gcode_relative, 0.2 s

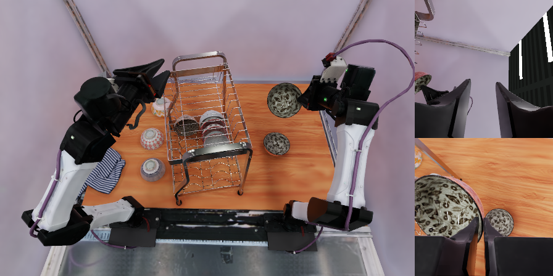R 331 -295 369, 81 30 -51, 23 -95 -20, 4. L 268 132 552, 95 -33 0, 8 22 97, 34. Camera -178 -5 961, 51 3 -86, 3 -100 -2

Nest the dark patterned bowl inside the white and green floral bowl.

T1 G91 G1 X-2.7 Y-15.8 Z-50.0 A-0.4 B7.9 C-0.7 S0.0
T2 G91 G1 X-0.5 Y-0.6 Z0.6 A-0.2 B-0.1 C0.0 S33.7
